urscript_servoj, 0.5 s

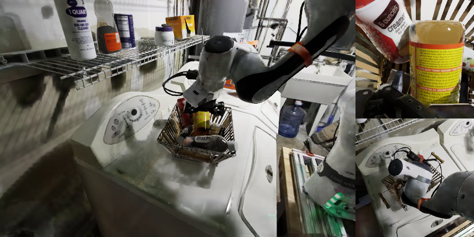R joints 18 -3 -7 -138 -38 134 -72, 502 11 92, 15 -41 -90, -94 -34 0, 84. Camera 351 608 456, 34 -78 -52, -90 -42 5
servoj([0.3065, -0.0502, -0.1274, -2.4100, -0.6589, 2.3438, -1.2575])
rq_move(2)

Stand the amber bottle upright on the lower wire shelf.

servoj([0.2854, -0.0073, -0.1445, -2.4234, -0.6828, 2.4101, -1.2702])
rq_move(4)
